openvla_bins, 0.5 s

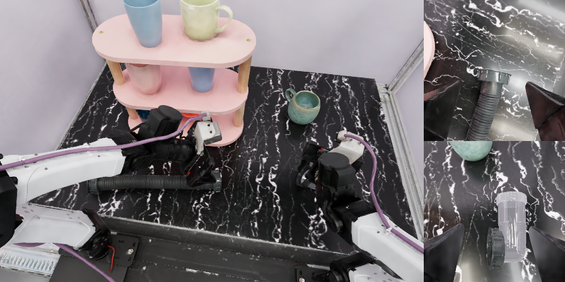R 298 59 758, 27 -51 82, 93 37 -8, 87. L -7 63 729, 82 17 55, 25 76 -60, 87. Camera 767, 0 -56 -83

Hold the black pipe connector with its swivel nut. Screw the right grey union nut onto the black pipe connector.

131 129 132 129 132 129 255 132 136 136 130 130 141 255
